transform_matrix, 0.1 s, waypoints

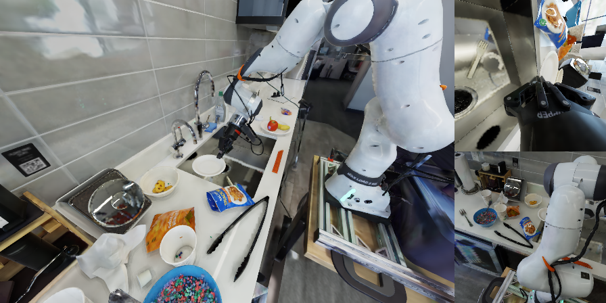R 548 114 61, 8 77 -64, 11 63 77, 7. Camera 272 607 524, 34 -72 -61, -88 -47 5
matrix: -0.990 0.113 0.081 0.548 0.134 0.627 0.768 0.114 0.036 0.771 -0.636 0.061; gripper: 0.007

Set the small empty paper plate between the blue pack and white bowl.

matrix: -0.996 0.058 0.073 0.558 0.093 0.613 0.785 0.126 0.000 0.788 -0.615 0.072; gripper: 0.000
